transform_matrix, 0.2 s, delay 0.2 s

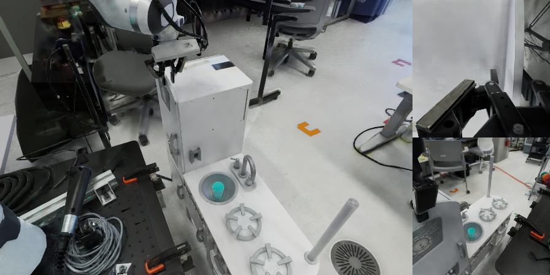R 478 403 414, 0 13 -99, -100 -6 -1, 29. Camera 320 -346 865, 27 67 -70, 93 -37 0
matrix: 0.061 -0.998 0.002 0.478 -0.989 -0.060 0.133 0.403 -0.132 -0.010 -0.991 0.414; gripper: 0.029

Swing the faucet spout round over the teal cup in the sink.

matrix: 0.082 -0.996 -0.016 0.481 -0.987 -0.084 0.137 0.403 -0.138 0.005 -0.990 0.417; gripper: 0.050
